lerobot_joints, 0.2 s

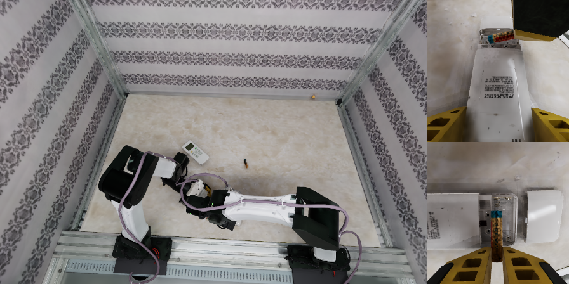R joints 76 113 78 -58 11 99, 115 22 38, 17 -10 -98, -39 -92 3, 9. L joints -20 107 41 -29 58 97, 173 95 13, -33 -78 -53, -92 39 1, 53. Camera -88 45 872, 53 3 -85, 5 -100 -1
{"right_j1.pos": 76.1, "right_j2.pos": 113.2, "right_j3.pos": 77.6, "right_j4.pos": -57.6, "right_j5.pos": 10.8, "right_j6.pos": 98.9, "right_grip.pos": 9, "left_j1.pos": -19.9, "left_j2.pos": 107.0, "left_j3.pos": 40.7, "left_j4.pos": -29.3, "left_j5.pos": 58.1, "left_j6.pos": 96.9, "left_grip.pos": 57}

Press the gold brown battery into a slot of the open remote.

{"right_j1.pos": 75.6, "right_j2.pos": 114.0, "right_j3.pos": 77.1, "right_j4.pos": -56.4, "right_j5.pos": 10.7, "right_j6.pos": 98.9, "right_grip.pos": 0, "left_j1.pos": -19.5, "left_j2.pos": 106.6, "left_j3.pos": 40.1, "left_j4.pos": -28.3, "left_j5.pos": 57.0, "left_j6.pos": 95.6, "left_grip.pos": 41}
